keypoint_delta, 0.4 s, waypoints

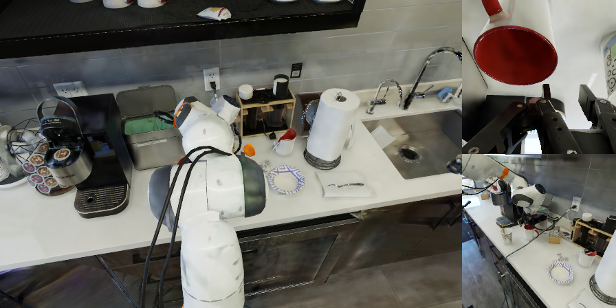R -186 861 738, -53 85 -9, 19 1 -98, 35. Camera 1008, -1 73 69, 100 1 0

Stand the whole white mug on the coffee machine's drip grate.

R507506512506505505506503495
